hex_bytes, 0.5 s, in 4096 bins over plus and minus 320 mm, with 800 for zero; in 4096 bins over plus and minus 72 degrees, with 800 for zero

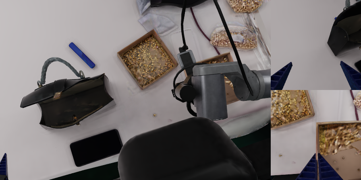R 168 985 169, -1 97 25, 95 -7 31, 5. L -401 898 -29, 8 59 81, 100 -2 -9, 103. Camera 1096, 0 99 16, 100 0 0

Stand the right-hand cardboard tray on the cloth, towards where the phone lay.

7A57D69A880B802815FF2800800800800800800000
